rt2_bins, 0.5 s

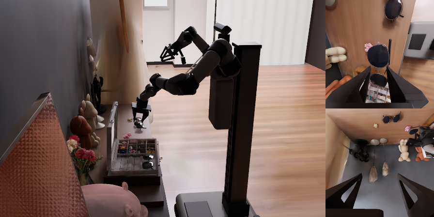R 280 -253 399, 78 0 -62, 2 100 2, 89. L 438 16 117, 22 -8 -97, -97 -4 -22, 39. Camera 482 1800 838, -9 -93 -34, -100 10 0

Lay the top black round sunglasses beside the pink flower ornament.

0 128 128 128 128 128 128 2 123 107 99 128 128 129 155
